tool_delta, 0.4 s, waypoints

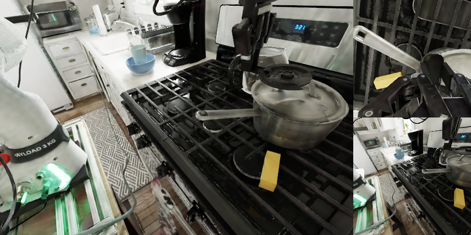R 143 157 372, 0 100 0, 69 0 72, 26. Camera 385, -7 62 78, 99 11 0

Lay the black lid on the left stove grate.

R530517486500500501474
